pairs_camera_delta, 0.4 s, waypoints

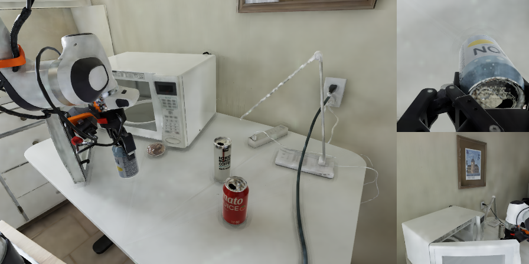R -224 66 677, 12 82 56, -67 -35 65, 65. Camera 504, -5 -87 -49

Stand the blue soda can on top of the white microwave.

position x=-1 y=-56 z=-34 rotation rx=-0.1 ry=-3.1 rz=-3.0 grip=-1
